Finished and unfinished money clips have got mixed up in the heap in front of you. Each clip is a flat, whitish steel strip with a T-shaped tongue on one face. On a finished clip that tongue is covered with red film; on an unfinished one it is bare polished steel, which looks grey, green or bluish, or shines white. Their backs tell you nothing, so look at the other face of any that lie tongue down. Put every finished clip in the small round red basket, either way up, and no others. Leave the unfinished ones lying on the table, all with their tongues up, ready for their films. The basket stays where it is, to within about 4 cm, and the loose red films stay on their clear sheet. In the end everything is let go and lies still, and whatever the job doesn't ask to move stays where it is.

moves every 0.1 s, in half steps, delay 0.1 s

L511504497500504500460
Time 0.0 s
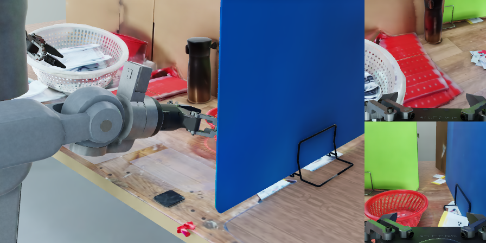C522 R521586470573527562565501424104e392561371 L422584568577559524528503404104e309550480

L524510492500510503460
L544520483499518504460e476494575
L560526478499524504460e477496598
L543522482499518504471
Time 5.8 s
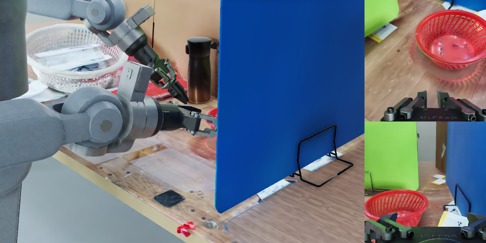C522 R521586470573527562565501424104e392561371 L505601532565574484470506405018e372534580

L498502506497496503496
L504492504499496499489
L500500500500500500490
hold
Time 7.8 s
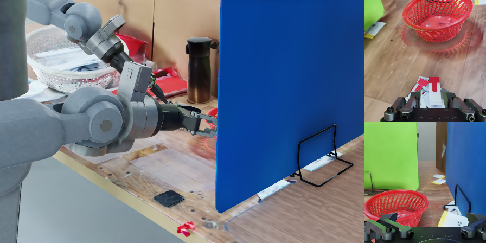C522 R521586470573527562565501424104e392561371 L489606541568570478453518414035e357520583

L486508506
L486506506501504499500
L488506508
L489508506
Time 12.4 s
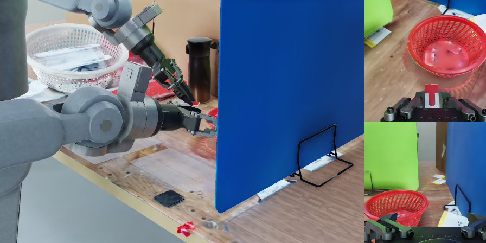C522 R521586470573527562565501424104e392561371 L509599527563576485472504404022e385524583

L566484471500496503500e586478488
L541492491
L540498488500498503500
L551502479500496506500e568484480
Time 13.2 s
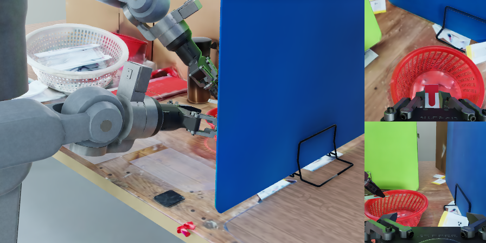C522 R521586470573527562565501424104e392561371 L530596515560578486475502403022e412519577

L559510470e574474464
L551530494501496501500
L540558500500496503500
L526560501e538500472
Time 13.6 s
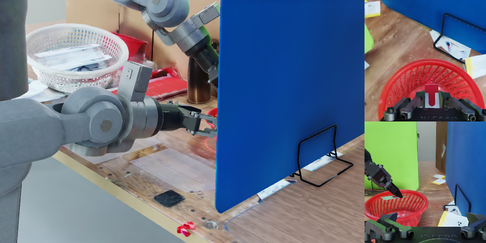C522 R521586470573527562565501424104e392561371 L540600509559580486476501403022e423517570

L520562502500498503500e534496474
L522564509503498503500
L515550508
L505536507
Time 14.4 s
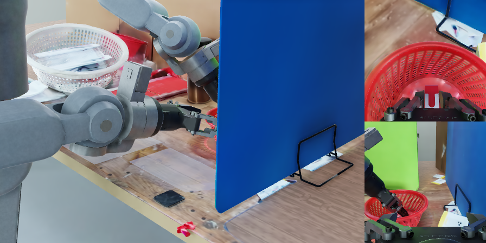C522 R521586470573527562565501424104e392561371 L544616508557581487477500403027e431518564

hold
L489478506
L478456507e487460523
L469426507e477442535
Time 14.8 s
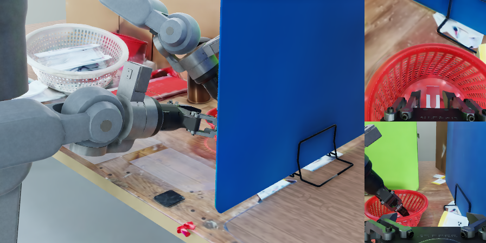C522 R521586470573527562565501424104e392561371 L543614509557581487478500402034e431516565

L462412504
L462422504
L470432498
L481464497e489466512
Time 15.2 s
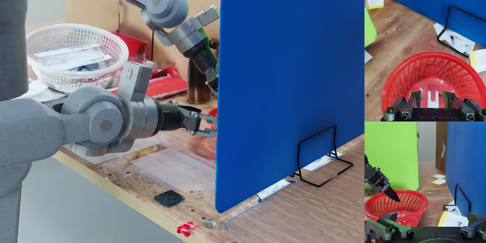C522 R521586470573527562565501424104e392561371 L536599511557581487478500402034e426506571

L494486498e500478503
hold
hold
hold
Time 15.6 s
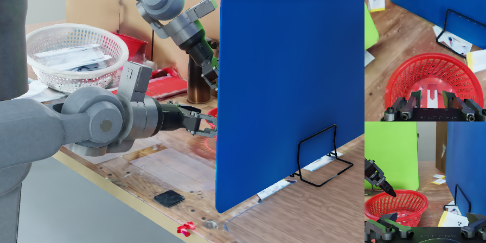C522 R521586470573527562565501424104e392561371 L535596511557581487478500403034e424502573

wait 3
L491500508500504500500
L484498515500508500500
L467498540500516500500
L455498551500524500500e451452531
L467502543501514501500e471452517
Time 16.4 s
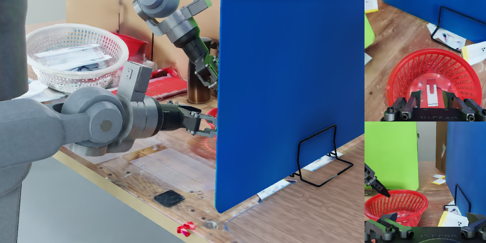C522 R521586470573527562565501424103e392561371 L530595515556581481468499405034e419500576

L471500539501516499500
L458500541499524499500
L455506556501520501500
L459508552503520500500
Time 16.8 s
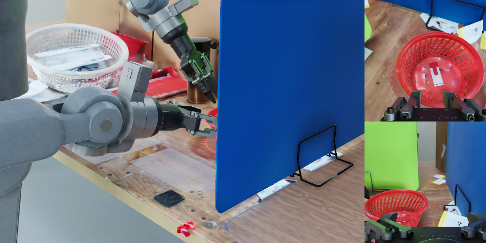C522 R521586470573527562565501424103e392561371 L522596523552581472454499411034e411493581

L458512554501524499500
L458518559500520500500
L462518557500520500500
L458520556500522500500
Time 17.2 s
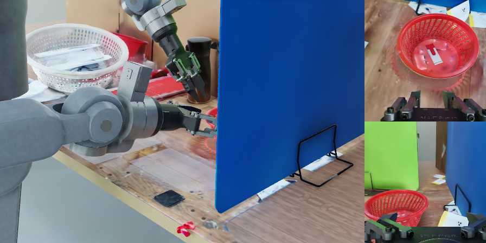C522 R521586470573527562565501424103e392561371 L513598531547580463439499421034e404490583

L461522559501520501500
L461522559501520501500
L461520559501522499500
L460522560501520499500e476518508
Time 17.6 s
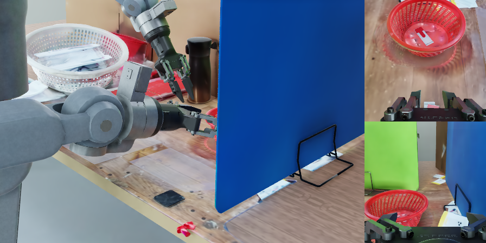C522 R521586470573527562565501424103e392561371 L504602540540580455426499433034e401490585

L478516540501510501500e483518507
L485512529500506500500
L483508525500510497500
L479514532500510500500
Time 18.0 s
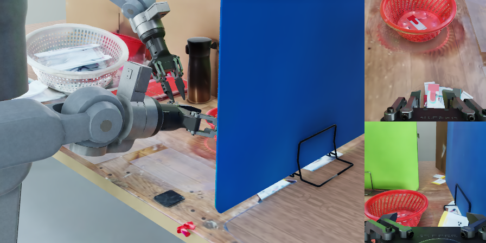C522 R521586470573527562565501424103e392561371 L499604547535580452420500440034e398492585

L480514528501508501500
L487510523501506501500
L490508515
L491508516500502500500
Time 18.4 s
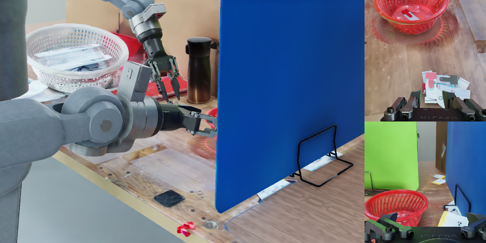C522 R521586470573527562565501424103e392561371 L495606551532580450416499445034e398493586

L491508513500504500500
L491508516501504501500
L491508516
L492508512500504500500
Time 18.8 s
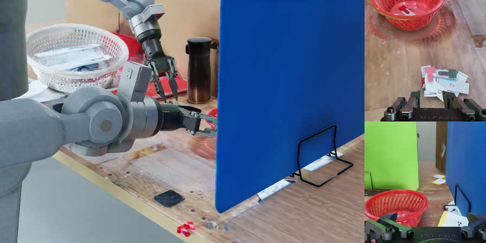C522 R521586470573527562565501424103e392561371 L494607553531580449415499448034e398493586

L492506509
L496506507
L499502504
L499502504
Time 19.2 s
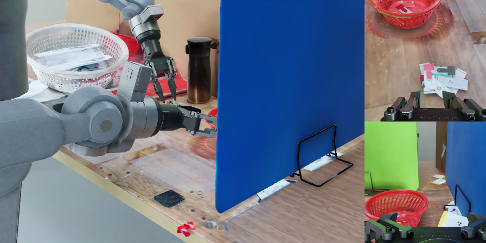C522 R521586470573527562565501424103e392561371 L493608554530580448414499449034e398494586

L499502504
L499502504
L500502503
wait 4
L512510484497498500500
L521518468492498501500
L531526450486496501500
L537530450486496501500
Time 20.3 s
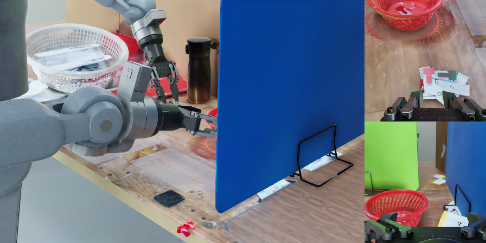C522 R521586470573527562565501424103e392561371 L495610550530578445415497448034e401496585

L525522466492498501500
L515518484e508528494
L511520494497498500500e504528496
L505518494
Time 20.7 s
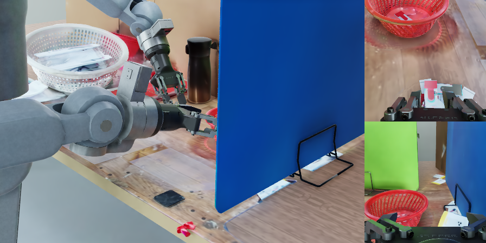C522 R521586470573527562565501424103e392561371 L500615543530575442415494448034e405502583

L503512500
L506502500500498500482
L503500497500500500482
L501500499500500500487
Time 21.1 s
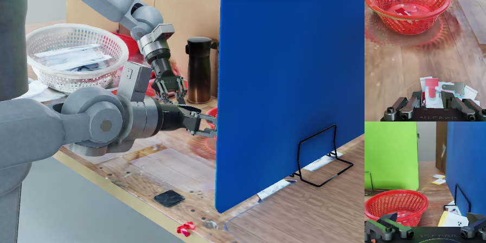C522 R521586470573527562565501424103e392561371 L500617543530575441416493447026e406505582

L501500499500500500495
L501494499500500500495
L501490499500500500495
L504470496501496499505
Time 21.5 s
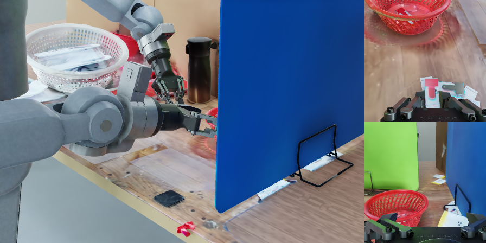C522 R521586470573527562565501424103e392561371 L500617543530575441416493447022e405504583

L507452493501494496500
L520432480501486493500
L531426468504478490500
L526434464504482490500e455484514
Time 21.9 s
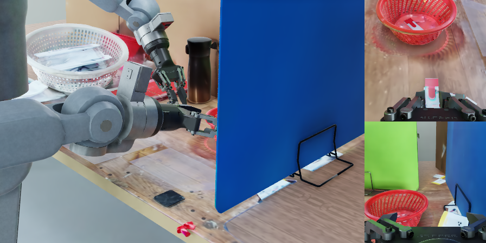C522 R521586470573527562565501424103e392561371 L503608543538575446421496439022e401500585

L515450465501488493500e464496511
L506474481500492497500
L499492489
L503496497
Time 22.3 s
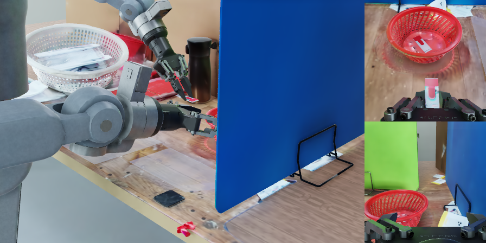C522 R521586470573527562565501424103e392561371 L506600538545575451426500433022e395498586

L503496500
L503496500
L503496500
L501496499
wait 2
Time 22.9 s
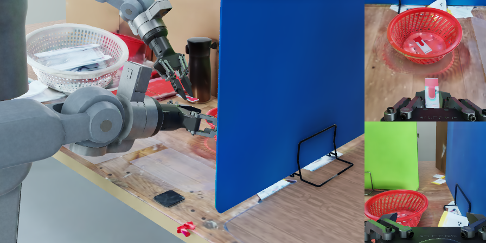C522 R521586470573527562565501424103e392561371 L506600538545575451426500433022e395498586

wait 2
L516496485
L531494468501500501500
L545490452503502503500
L549488450
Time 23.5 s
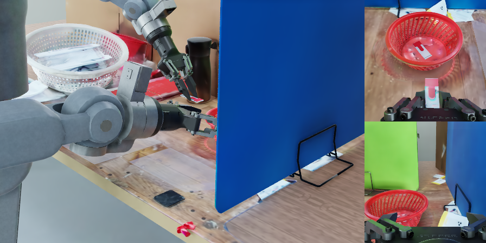C522 R521586470573527562565501424103e392561371 L510599533544575451426500433022e399498585

L554486451504500501500e548514482
L534494471e529516488
L533498465501500501500
L540504461502500504500
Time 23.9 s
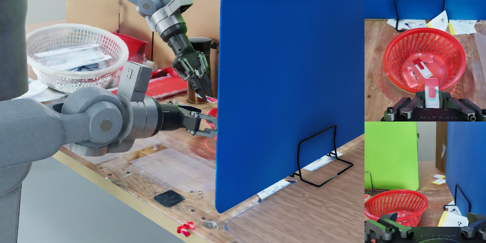C522 R521586470573527562565501424103e392561371 L518597525543577453426501433022e408499582

L553496443503502503500
L535500470
L532504470503500503500
L542510462
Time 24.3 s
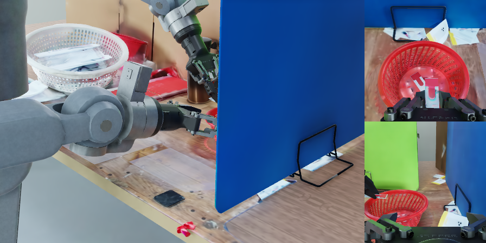C522 R521586470573527562565501424103e392561371 L526596517542578454426500433022e417500577

L552508444503500503500
L542532462
L534554471503500503500
L522556482
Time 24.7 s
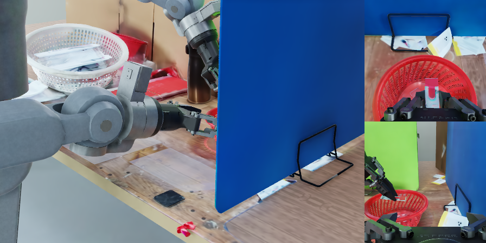C522 R521586470573527562565501424103e392561371 L535600507540580455426500433022e427503571

L518560486
L515568492
L505560494
L503540500
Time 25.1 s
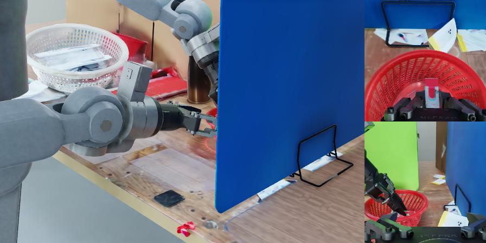C522 R521586470573527562565501424103e392561371 L538611504540580456425500433022e432509565

L504526504
L499520501501500501514
L497510500501500501514
L500504500501500501511
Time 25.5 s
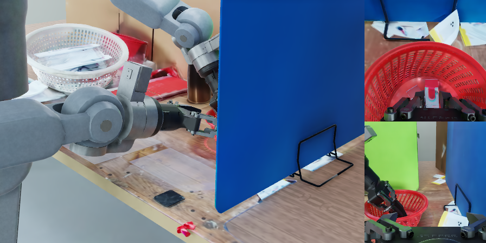C522 R521586470573527562565501424103e392561371 L539615504540581456426500433027e433512564

L500504500
L492480509e485496514
L484458518e475482528
L477428523
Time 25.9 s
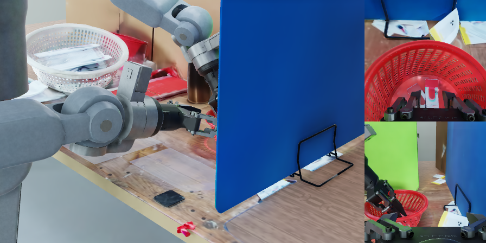C522 R521586470573527562565501424103e392561371 L538613506539581457426500433034e432511565

L471414520
L474422517
L478436513
L485468502
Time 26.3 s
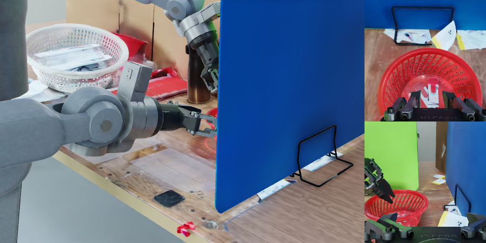C522 R521586470573527562565501424103e392561371 L533599511540581457426500433034e425503572

L494488500
L496500496
L497502497
L497502497
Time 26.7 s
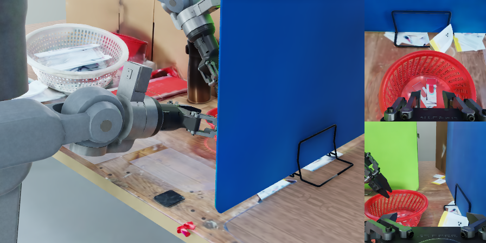C522 R521586470573527562565501424103e392561371 L532595511539581457426500433034e423501574

L497502497
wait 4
L491504508500500500540
L481508515500502500540
L464514532500504500534
L451518540500506500515
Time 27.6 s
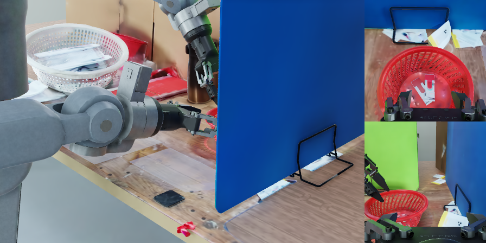C522 R521586470573527562565501424103e392561371 L529597513539581456425500434068e421501575

L464514532500504500505
L466512529500506500500
L458512535501508499500
L449518548501506499500
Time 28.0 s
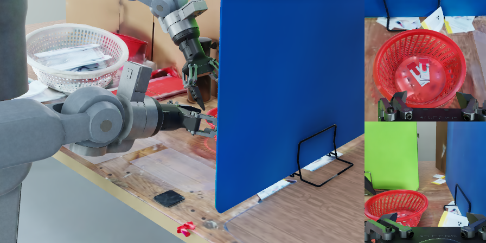C522 R521586470573527562565501424103e392561371 L521600520537581454422500437077e415500579

L449516543500506500500
L449518543500508500500
L453516544500506500500
L452518545500506500500
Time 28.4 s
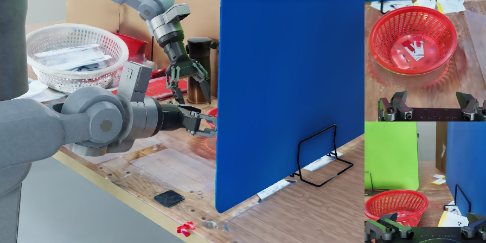C522 R521586470573527562565501424103e392561371 L510604529534581453419500441077e406500583

L450518544500508500500e454512515
L452518543e454516513
L474510523499502499500
L481506518
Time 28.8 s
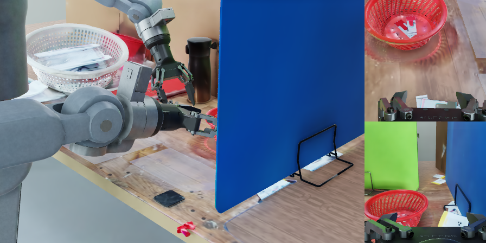C522 R521586470573527562565501424103e392561371 L501607538532581452417500444077e398501585

L480506520501504499500
L475510526
L480508517500504500500
L485504514
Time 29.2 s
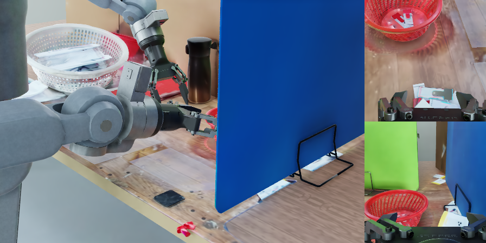C522 R521586470573527562565501424103e392561371 L496609541531581451416500446077e395501586

L490504515
L490506515
L492504512
L492504509
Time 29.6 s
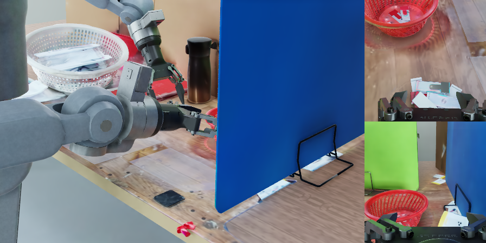C522 R521586470573527562565501424103e392561371 L494609543531581451415500447077e393501587

L491504510500502500500
L491506510
L495504509
L498502506
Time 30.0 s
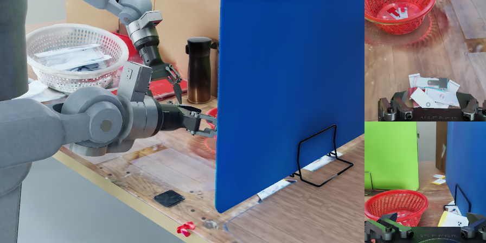C522 R521586470573527562565501424103e392561371 L492610544530581450415500448077e393501587

hold
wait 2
L508510491501504499500
L516520476503506500500
L525530463503506503500
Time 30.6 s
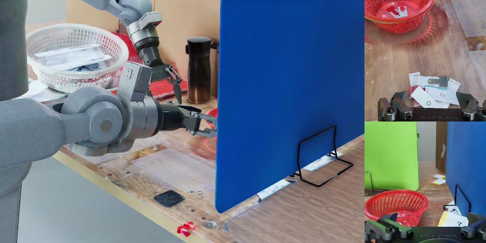C522 R521586470573527562565501424103e392561371 L493611543530581450414500449077e394502586

L526534462503506503500
L517522478
L508518494
L506520502
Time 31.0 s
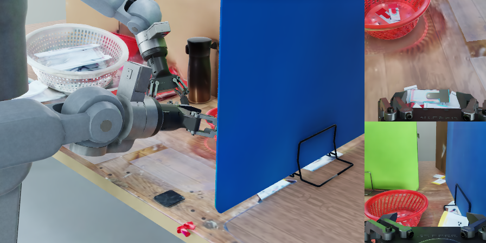C522 R521586470573527562565501424103e392561371 L496616537527582450412500453077e401505584

L504518498
L503512500e500516497
L504504501501500499481e497512500
L503500500500500500481
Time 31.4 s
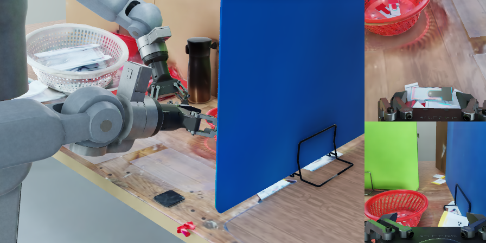C522 R521586470573527562565501424103e392561371 L497619537527582450412500453075e402507584

L500502503500500500485
L500504503500500500495
L500494503500500500495
L499484504501500501495
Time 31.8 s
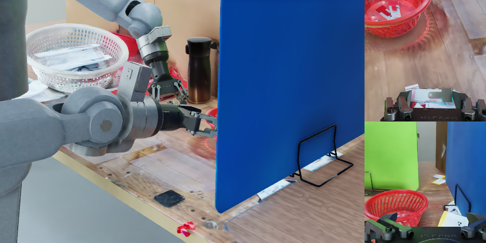C522 R521586470573527562565501424103e392561371 L497619537527582450412500453064e401507584

L499464501501500501505
L503444497
L504458493
L505480494
